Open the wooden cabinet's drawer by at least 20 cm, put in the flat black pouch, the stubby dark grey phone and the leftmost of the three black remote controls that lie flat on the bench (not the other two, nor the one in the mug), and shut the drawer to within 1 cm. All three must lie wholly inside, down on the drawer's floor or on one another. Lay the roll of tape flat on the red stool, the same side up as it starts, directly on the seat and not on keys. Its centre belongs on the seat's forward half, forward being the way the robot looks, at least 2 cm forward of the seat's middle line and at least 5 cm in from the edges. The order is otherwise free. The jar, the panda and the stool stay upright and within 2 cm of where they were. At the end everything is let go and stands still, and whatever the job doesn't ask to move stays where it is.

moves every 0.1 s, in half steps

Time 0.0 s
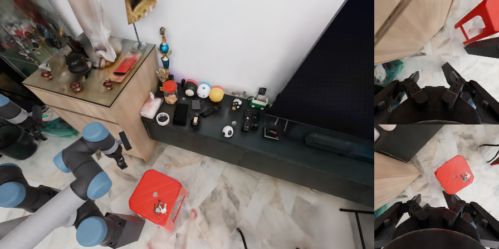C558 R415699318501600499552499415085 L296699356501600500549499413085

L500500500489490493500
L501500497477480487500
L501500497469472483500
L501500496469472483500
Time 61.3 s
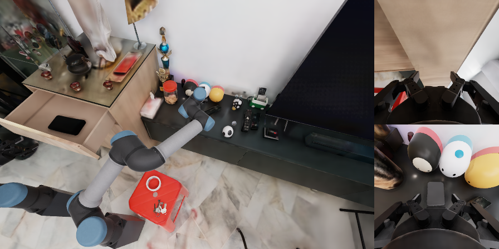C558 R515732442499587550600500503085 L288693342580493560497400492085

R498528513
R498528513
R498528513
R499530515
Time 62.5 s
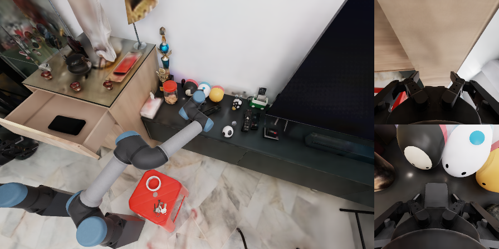C558 R515744447498587550600500504075 L288693342580493560497400492085

R501500502500500500460
R500500500500500500460
R500500500500500500460
R500500500500500500460
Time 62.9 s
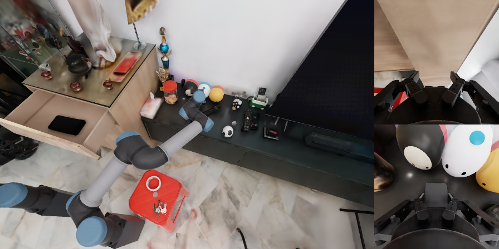C558 R515744447498587550600500505059 L288693342580493560497400492085

R500498500500500500460
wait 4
R496484499
R489470499
R483434499
R479406499
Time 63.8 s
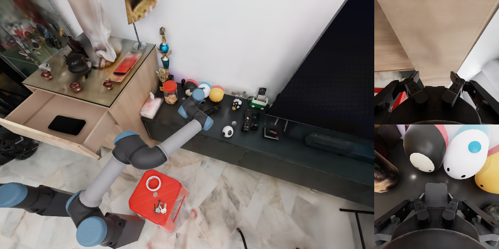C558 R513738447497587549600500505059 L288693342580493560497400492085

R485390499
R492392501
R501428502
R501462502
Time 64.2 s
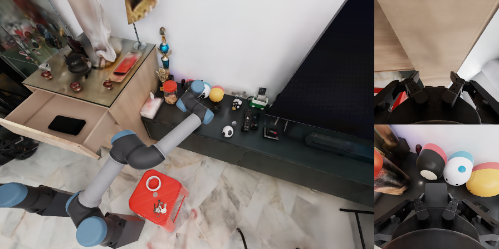C558 R511723447497587549600501505059 L288693342580493560497400492085

R500486500
R500490500
R500490500
R500490500
R500492500
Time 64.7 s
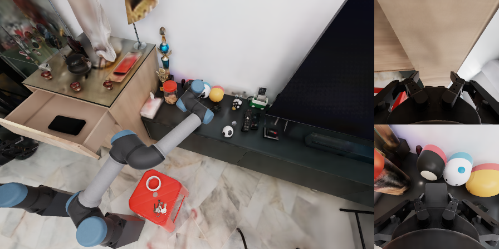C558 R511723447498587549600500505059 L288693342580493560497400492085

R500494500
hold
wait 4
R496492499
R482474495500498500490
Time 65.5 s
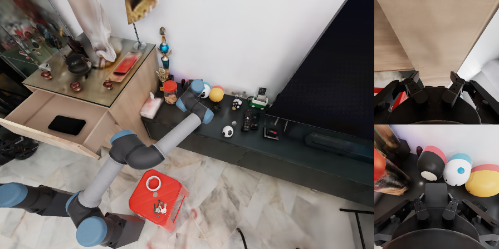C558 R511721447498587550600500505059 L288693342580493560497400492085

R461448490500494500490
R436420483500492500490
R412394476500488500490
R391374464500486500490
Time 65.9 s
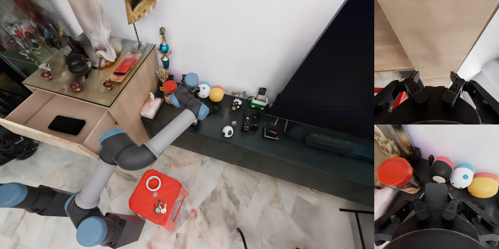C558 R499706443495587549600500510059 L288693342580493560497400492085

R371360452499484498490
R350352435497484499490
R332346418497482499490
R320348399498480501490
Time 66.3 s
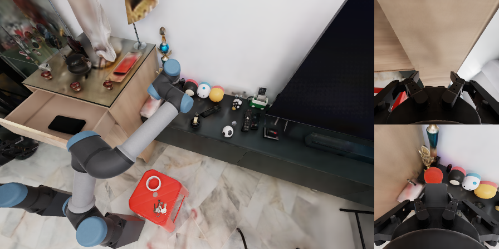C558 R471678431491587548598499520059 L288693342580493560497400492085

R308354382500478500490
R298364364499478498490
R291380345499476498490
R291400331497476499490
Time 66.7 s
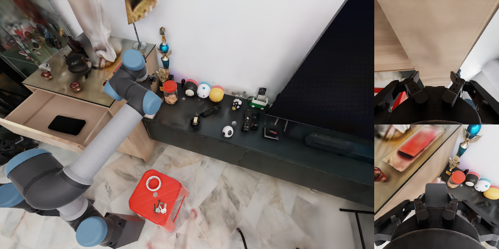C558 R434653405486588546594498534059 L288693342580493560497400492085

R295418319498476501490
R301440311498478501490
R312462307500478500490
R324484309499478498490
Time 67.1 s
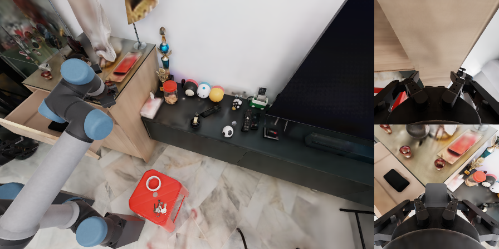C558 R399642370480588543588497547059 L288693342580493560497400492085

R338502315499478498490
R355516322499480498490
R374530335500482500490
R393538352498482501490
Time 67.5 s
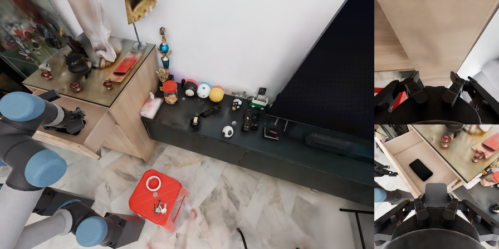C558 R373645338476588540582496557059 L288693342580493560497400492085

R409544370498484501490
R424542390498486501490
R442538414500490500490
R459530438498492501490
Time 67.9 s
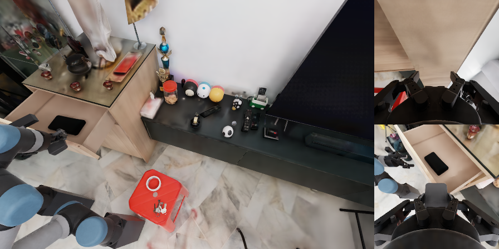C558 R359652318473588538577496564059 L288693342580493560497400492085

R476522464
R489512485
R497506499
hold
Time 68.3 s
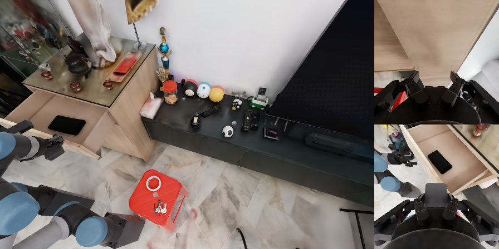C558 R357654315472588538576496565059 L288693342580493560497400492085

R501502502
R501502504
R501502504
R501502502
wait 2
R501500508500498500490
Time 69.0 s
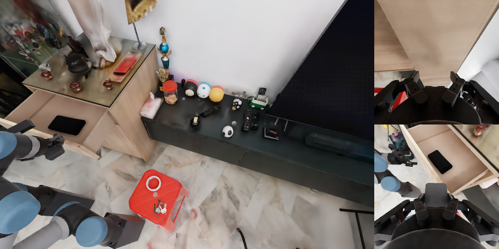C558 R357654315472589537576497565059 L288693342580493560497400492085

R497496528501492502490
R488492559501484502490
R476492592501476502490
R460498621501472502490
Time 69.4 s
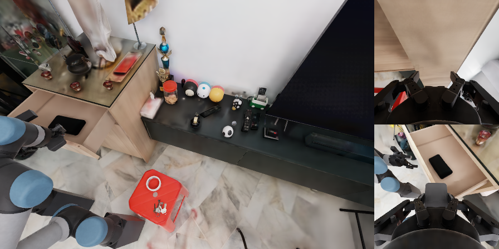C558 R354653327468588534569497572059 L288693342580493560497400492085

R437510643501466502490
R411526658499462503490
R379548664499458503490
R352570660499458504490
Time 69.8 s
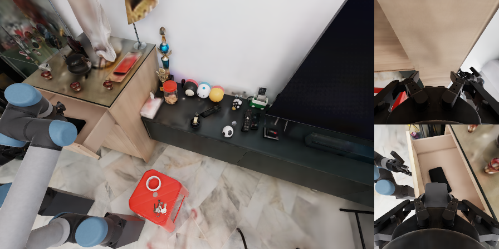C558 R337658356459588525550499587059 L288693342580493560497400492085

R327592645501458504490
R312606625499460503490
R305616600499462503490
R315616571499466503490
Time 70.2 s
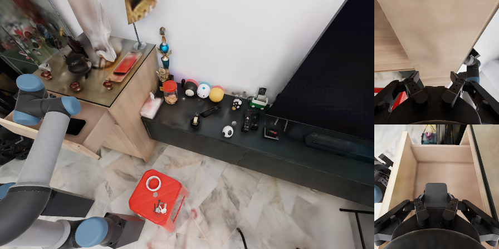C558 R308675376453587514529500596059 L288693342580493560497400492085

R336608545501472502490
R371586525500480500490
R418556514500488500490
R464524506
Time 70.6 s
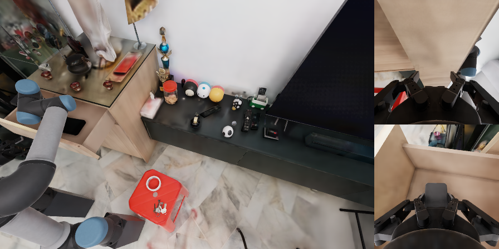C558 R282692382451587507515500599059 L288693342580493560497400492085

R492506501
hold
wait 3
R498510501
R498522501
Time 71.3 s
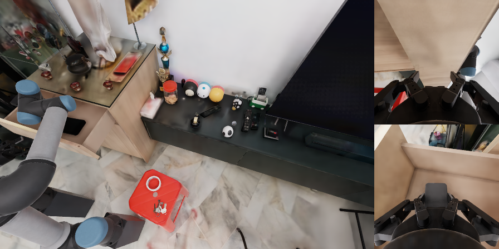C558 R282693383451587507514500599059 L288693342580493560497400492085

R500530500
R500526500
R500524500
R500518500
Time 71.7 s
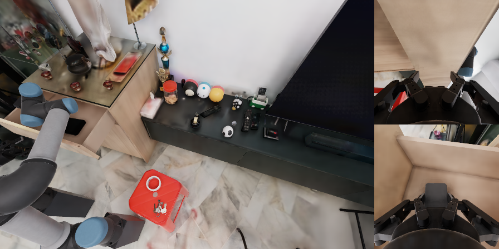C558 R282697383451587508514499599059 L288693342580493560497400492085

R500516500
R500510500498500501519
R500508500498500501519
R500506500498500501519
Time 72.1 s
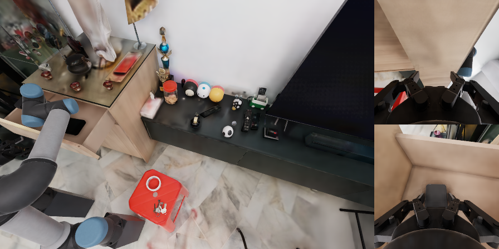C558 R282698383450586507514500599071 L288693342580493560497400492085

R502506499500500500514
R502506499
R502504499
hold
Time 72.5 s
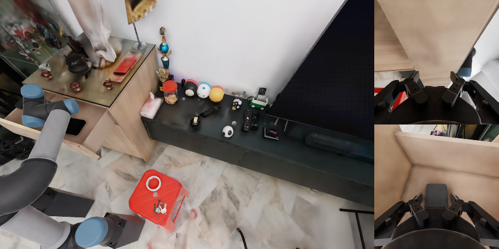C558 R282699383450586507514500599079 L288693342580493560497400492085

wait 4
R500486500
R500470500
R500434500
R500404500
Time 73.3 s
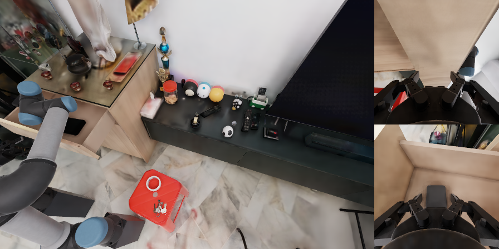C558 R282692383450587507514500599079 L288693342580493560497400492085

R500380500
R499374498
R537390490500516500500
R572410481500532500500
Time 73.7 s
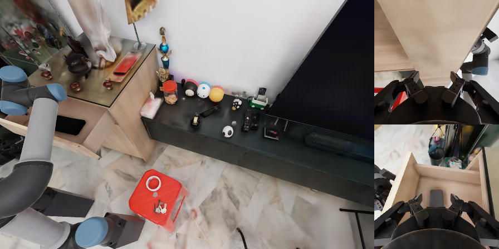C558 R285672382451587509519501598079 L288693342580493560497400492085

R601424473497544499494
R598426472500544500494
R601426473498542501492
R603426473500542500500
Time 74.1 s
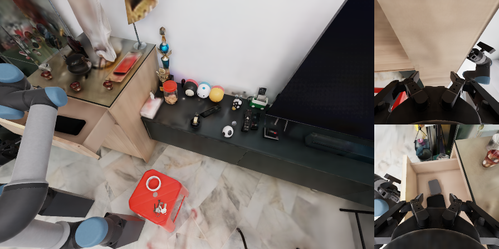C558 R303659377455587521545502589072 L288693342580493560497400492085

R603424473498540501500
R604426472498536501500
R604426472497530503500
R605426474497526503500
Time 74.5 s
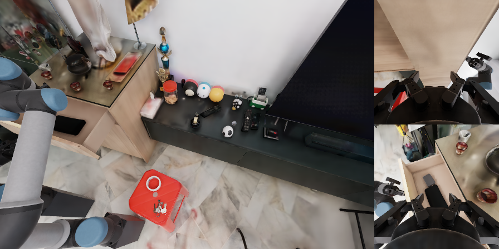C558 R323646373460587529564504577071 L288693342580493560497400492085

R603424473497520505495
R603424475496516508495
R603424475497508509495
R601424475495506510500
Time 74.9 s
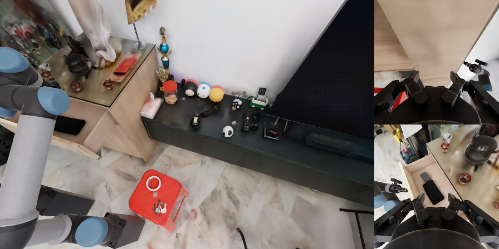C558 R342633369459586530570509571065 L288693342580493560497400492085

R601424475497500509500
R601424475495496510500
R603426479496494512500
R603428479496494512500
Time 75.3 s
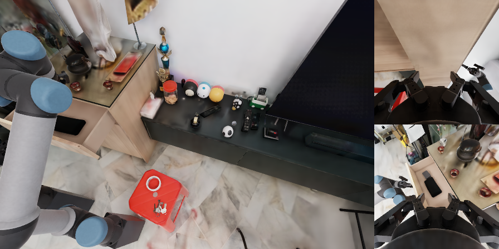C558 R361620364452584526568516572065 L288693342580493560497400492085

R603428479496494512500
R603430479496492512500
R564456490496496508500
R528482497
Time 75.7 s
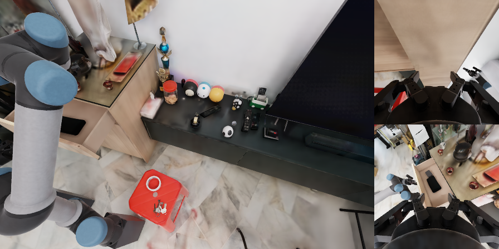C558 R376609361446581522564522574065 L288693342580493560497400492085

hold
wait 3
R504502505
R521512520497506499500
R548526543494514496500
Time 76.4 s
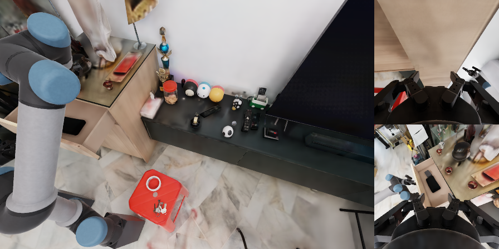C558 R378611363447582523566522572065 L288693342580493560497400492085

R577544567489522493500
R603560588486528490500
R627576604484536489500
R649590615483542487500
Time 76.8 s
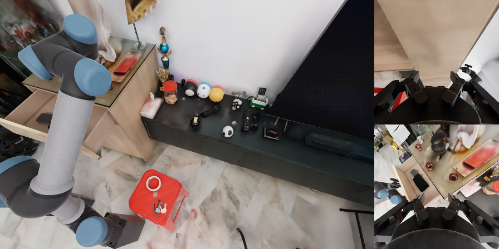C558 R397622379457587525580523556065 L288693342580493560497400492085

R668606622483550487500
R686620624484554484500
R699632624484560484500
R709642619484564484500
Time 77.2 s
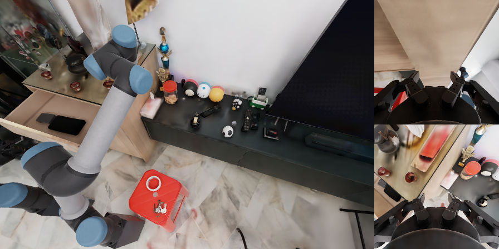C558 R427640399473592527594519528065 L288693342580493560497400492085

R716652612486568483500
R720660600490570482500
R718664588494572483500
R715666573497572484500
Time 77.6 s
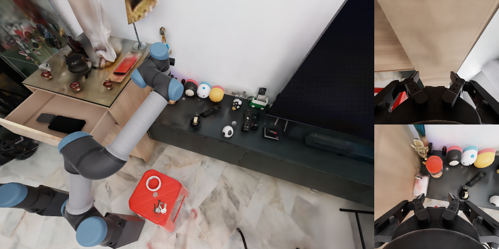C558 R471672420499596528597508478065 L288693342580493560497400492085

R707666559499572485500
R696664545501570485500
R683656531506568485500
R668648517506562485500
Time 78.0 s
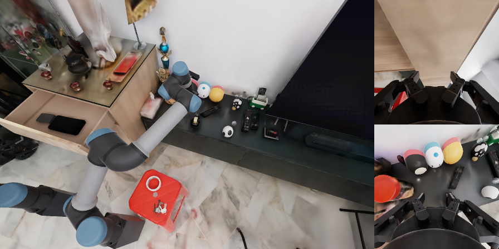C558 R503698428518595526582501442065 L288693342580493560497400492085

R647636506508558487500
R626624501509552489500
R606606495510544491500
R584588492506534494500
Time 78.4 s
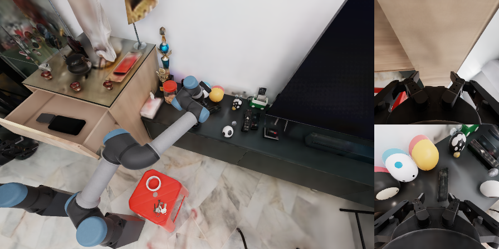C558 R529722428534591523556500417065 L288693342580493560497400492085

R560564491504526494500
R538540494503516497500
R518520496501508497500
R506510498
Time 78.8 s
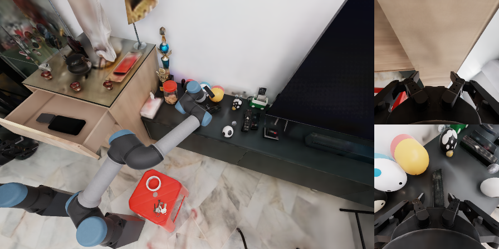C558 R535728427538590521548500412065 L288693342580493560497400492085

R502506499
R500506500
R500504500
R500504500
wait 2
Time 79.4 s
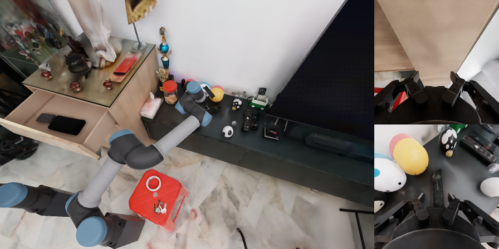C558 R535729427539590521547500412065 L288693342580493560497400492085

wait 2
R504512501
R509522501500496500500
R509528503
R511528503
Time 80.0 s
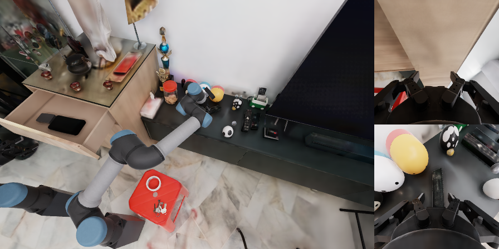C558 R536733428538590521549500413065 L288693342580493560497400492085

R511530503500498500500
R513528500
R511528503500496500500
R513530502
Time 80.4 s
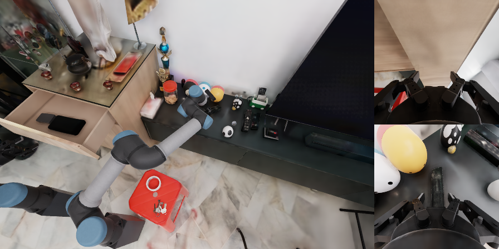C558 R538738428538590521550500413065 L288693342580493560497400492085

R511530503500496500500
R511522501
R508518499
R506514500
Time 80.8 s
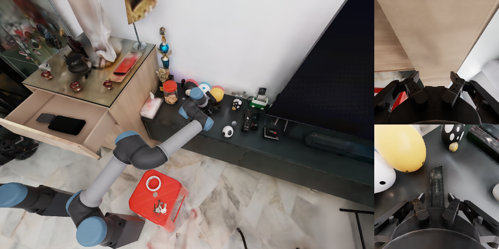C558 R540742429538590522551499414065 L288693342580493560497400492085

R506510500
R504504501501500502460
R502502499501498502460
R502500499500498500460
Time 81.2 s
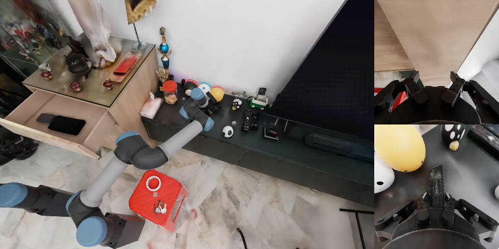C558 R540743429537590522551500414044 L288693342580493560497400492085

R501500497500500500460
R502496499500500500460
R500498500500500500460
R500496500500500500460
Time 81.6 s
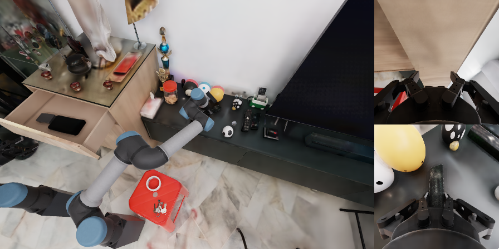C558 R540743429537590522551500414039 L288693342580493560497400492085

hold
hold
hold
hold
R500482500
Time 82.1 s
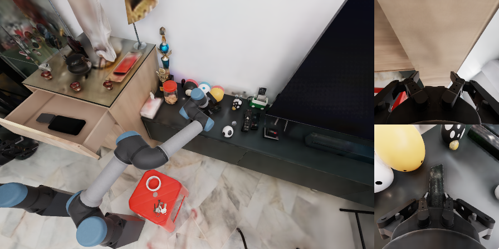C558 R540743429537590522551500414039 L288693342580493560497400492085

R500468500
R503430497
R504402494
R501378483
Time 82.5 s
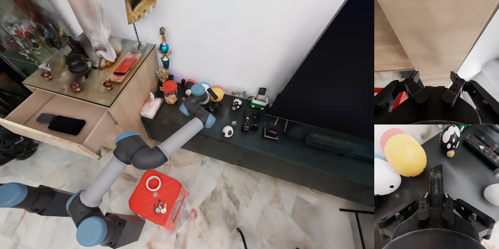C558 R541734428537590522551500414039 L288693342580493560497400492085

R494372475
R493414479
R497458490
R499494498
